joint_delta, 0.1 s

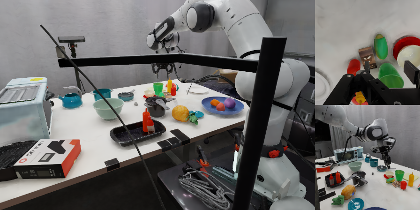R joints 1 42 -7 -75 -1 125 26, 774 -70 160, 12 -10 -99, 49 87 -3, 62. Camera -338 570 485, 82 -44 -38, -48 -88 0

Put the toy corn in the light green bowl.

R485569507607519458509499
